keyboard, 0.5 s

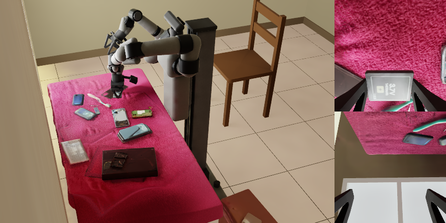R -335 1106 2113, -67 71 -24, 33 -1 -95, 89. L -269 1276 1922, -1 100 1, 3 1 -100, 53. Base. Camera 1330, 0 59 81, 100 0 0

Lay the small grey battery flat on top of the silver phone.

L> d42 r18 s96 k1 q9 l1 x41
